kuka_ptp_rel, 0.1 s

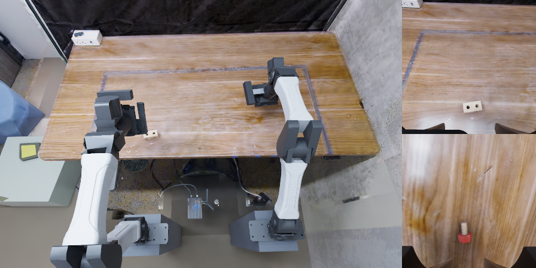R joints -2 137 127 -64 -8 -99, 538 -287 66, 27 13 -95, 95 13 29, 44. L joints 1 73 71 -40 1 -1, 341 250 218, 75 0 -67, 1 -100 2, 73. Camera -20 22 892, 43 -1 -90, -3 -100 -1

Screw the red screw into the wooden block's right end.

R: PTP_REL {A1 0.23, A2 1.02, A3 1.16, A4 -0.02, A5 0.12, A6 -0.07}
R: GRIP(43.7)
